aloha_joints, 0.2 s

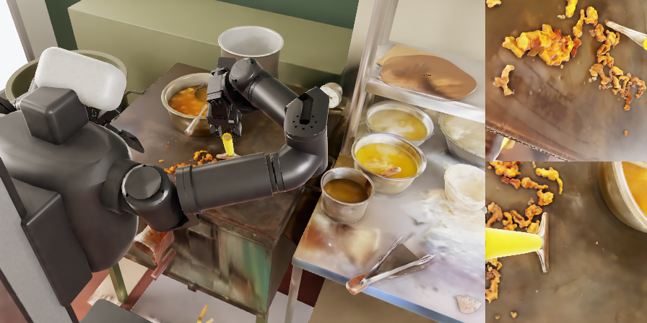R joints 64 -123 -77 -116 -154 45 -60, 447 -154 184, 39 13 -91, 33 -94 1, 29. L joints -12 54 -13 -148 63 73 -5, 334 77 73, 33 -62 -71, -89 -46 0, 92. Camera -446 -608 1006, 67 30 -68, 43 -90 2
[-0.217, 0.949, -0.235, -2.589, 1.094, 1.283, -0.092, 1.00, 1.120, -2.147, -1.336, -2.023, -2.690, 0.782, -1.047, 0.31]

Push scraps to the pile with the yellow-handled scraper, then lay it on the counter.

[-0.217, 0.949, -0.235, -2.589, 1.094, 1.283, -0.092, 1.00, 1.118, -2.150, -1.338, -2.020, -2.691, 0.785, -1.045, 0.28]
